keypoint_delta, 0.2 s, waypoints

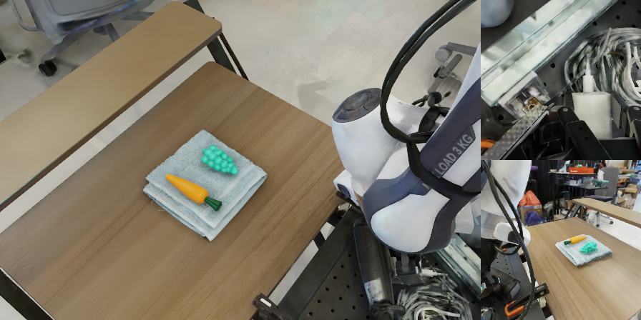R 287 733 302, 42 87 -27, -21 -20 -96, 40. Camera 780, 0 81 58, 100 0 0

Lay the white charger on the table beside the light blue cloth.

R500493500499487455515502532
